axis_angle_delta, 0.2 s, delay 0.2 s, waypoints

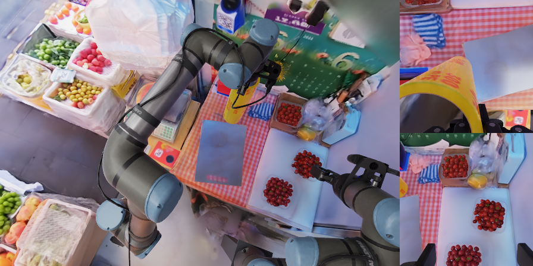R 382 -357 425, 50 2 -87, 1 -100 -2, 87. L 606 -14 363, 0 0 -100, -100 4 0, 11. Camera 127 -16 1126, 31 12 -94, 35 -94 0

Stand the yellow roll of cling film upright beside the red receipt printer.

left position: 5.2 2.2 -1.7; rotation: 0.14 0.99 -0.06 0.7; gripper: 0.0
